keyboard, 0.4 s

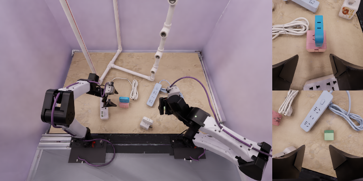R 175 728 295, -24 67 70, 97 9 24, 66. L -130 785 366, 89 45 -6, -7 0 -100, 87. Camera 855, 0 88 48, 100 0 0

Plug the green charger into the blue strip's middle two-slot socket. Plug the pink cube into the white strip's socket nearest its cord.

R> d22 f28 s5 i5 x1
